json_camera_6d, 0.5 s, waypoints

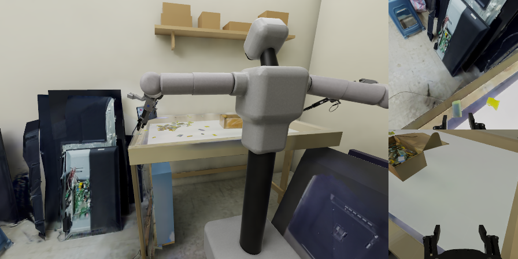R 798 -145 1143, -54 40 74, 74 -18 65, 70. L -347 -14 1040, -44 81 39, 32 -27 91, 41. Camera 314, 0 -96 -27
{"right": {"position": [0.798, -0.145, 1.143], "rotation": [-0.396, -0.897, 0.197, 0.740, -0.184, 0.647], "gripper": 0.070}, "left": {"position": [-0.347, -0.014, 1.040], "rotation": [-0.838, -0.528, 0.142, 0.321, -0.266, 0.909], "gripper": 0.041}}

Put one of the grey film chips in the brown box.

{"right": {"position": [0.798, -0.145, 1.143], "rotation": [-0.396, -0.897, 0.197, 0.740, -0.184, 0.647], "gripper": 0.070}, "left": {"position": [-0.361, 0.020, 1.055], "rotation": [-0.832, -0.532, 0.159, 0.337, -0.257, 0.906], "gripper": 0.040}}
